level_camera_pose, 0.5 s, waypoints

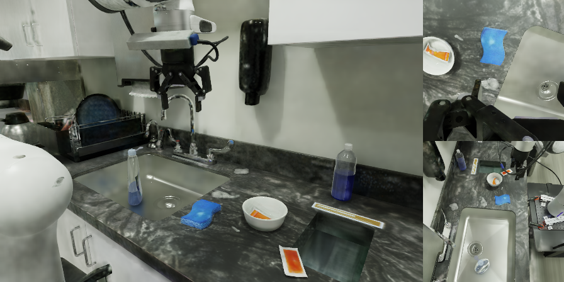R -74 111 638, 2 100 7, -93 -1 37, 88. Camera 422, 0 28 96, 100 1 0
R481528409502600507407499537088

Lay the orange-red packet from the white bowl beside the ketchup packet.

R490536409504600508401503517078
